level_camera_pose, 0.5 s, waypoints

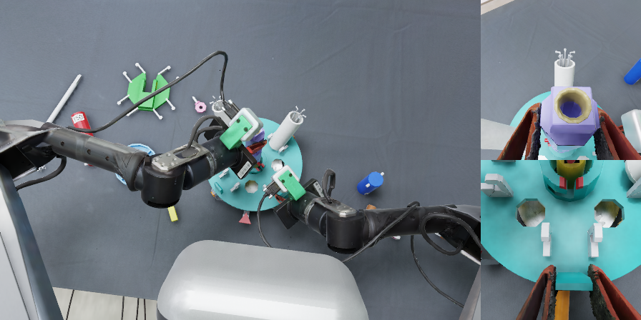R 98 941 177, -36 82 44, 78 1 63, 22. L 26 782 259, 63 58 51, 63 0 -77, 34. Camera 1027, 0 96 26, 100 0 0
R524735294464582544578501563022 L507696315563558551563500423034

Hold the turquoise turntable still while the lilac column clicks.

R525735294464582544577500563000 L507697315563558552564500423020
